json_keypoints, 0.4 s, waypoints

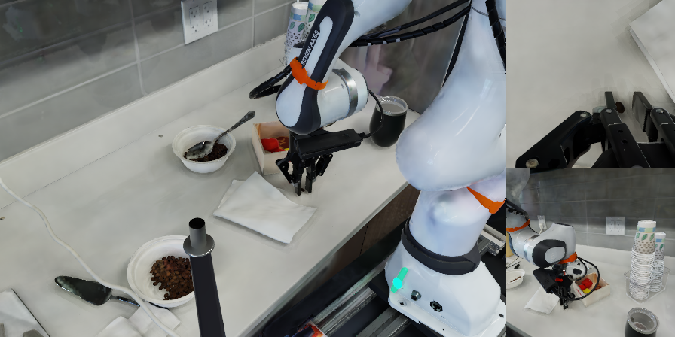R 328 -3 14, -13 5 -99, 32 95 1, 20. Camera -197 602 745, 58 -50 -65, -64 -77 2
{"arm": {"points": [342.9, -9.5, 132.9, 321.1, -22.1, 13.9, 334.1, 16.3, 14.3]}}

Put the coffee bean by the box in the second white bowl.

{"arm": {"points": [347.2, -12.1, 130.7, 324.5, -25.7, 11.9, 337.8, 12.2, 11.8]}}
